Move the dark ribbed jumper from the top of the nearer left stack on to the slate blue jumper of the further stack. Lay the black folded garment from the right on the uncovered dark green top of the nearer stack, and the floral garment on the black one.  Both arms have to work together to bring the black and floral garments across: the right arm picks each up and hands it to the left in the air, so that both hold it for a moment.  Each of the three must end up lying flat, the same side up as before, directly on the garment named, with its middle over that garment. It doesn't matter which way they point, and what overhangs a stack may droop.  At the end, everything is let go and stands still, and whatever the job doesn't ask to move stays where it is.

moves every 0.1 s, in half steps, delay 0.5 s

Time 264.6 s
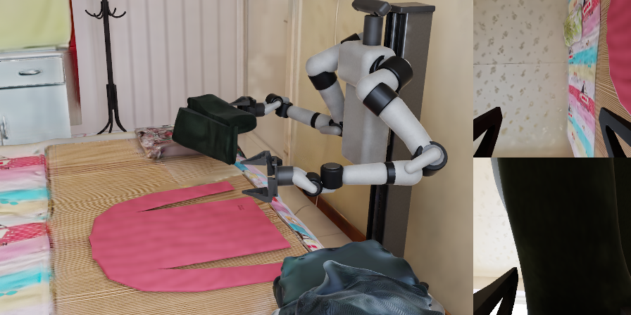C521 R493667800409495458495600499057e601672777 L504665633400505503505600499087e637653640

R479502428502490494490
R484498453503494497490e502498513
R484498459501494496490e504496520
R485500444503492497490
R483498425501488496490
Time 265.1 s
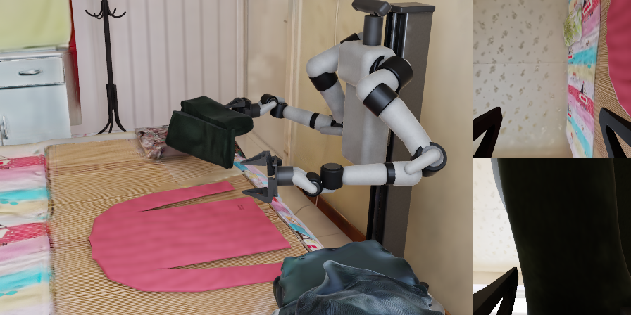C521 R488666787412498453498600499057e602672778 L504665633400505503505600500087e637654641

R486496453503492499490e496496520
R488496460503494499490e498494527 L500500506
R491500444503490497490 L500500513500502500500
R490496421501484498490 L501498517502504501500
R491496451503490499490 L502496513
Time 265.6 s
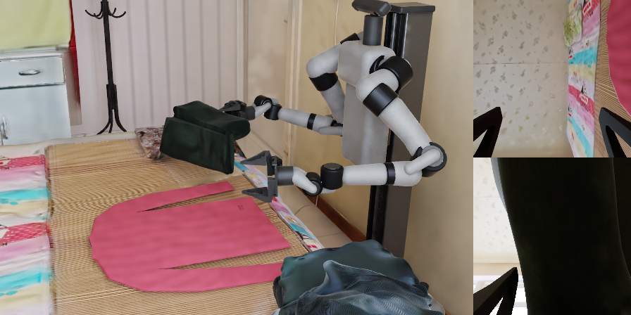C521 R484665772416500446500600500057e602672779 L504665633400505503505600500087e637655641

R488494458503494499490e489492528 L503496528502508501500
R491498442503490499490e487490534 L505496542502512501500
R494496422502484501490 L505494550501512503500
R495494452502490501490 L505498537502508501500
R492490453502490501490 L507498544502512501500
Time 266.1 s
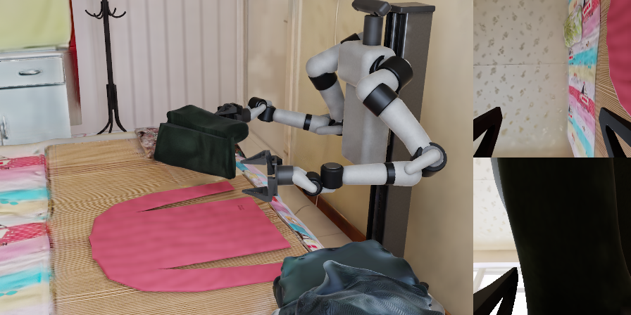C521 R481663757422499438500600499057e599672781 L504665634400505504505600499087e637655641

R489494444503490499490e472490522 L509492558501516503500
R489496425503486499490e462488525 L510490573501518503500
R492498455502490501490 L507496551500512500500
R488496458502492501490 L505494548500514500500
R489500444503490499490 L509492558501516503500
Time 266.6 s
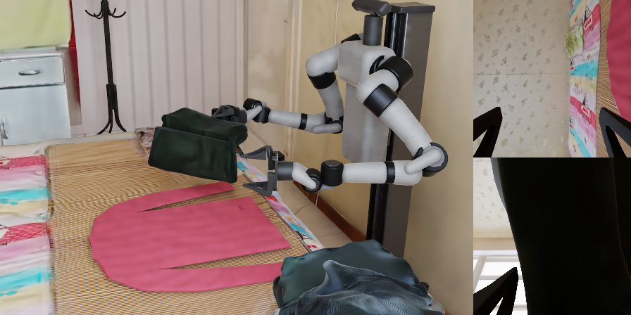C521 R479662744427499431500600499057e595671784 L505663642401504510504600500087e638655642

R491496425503486499490e453484514 L510488573501520503500e500504506
R489498456503492499490e465482524 L505490548501512503500
R488498460502492501490 L504492546501512503500
R486498447500490500490 L506492559502514501500
R490494429500486500490 L509486568501518503500
